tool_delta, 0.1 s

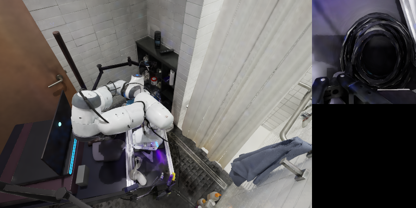R -140 972 684, -5 97 -22, -98 0 21, 87. Camera 986, 0 78 63, 100 0 0

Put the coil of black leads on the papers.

R493501505501499500501
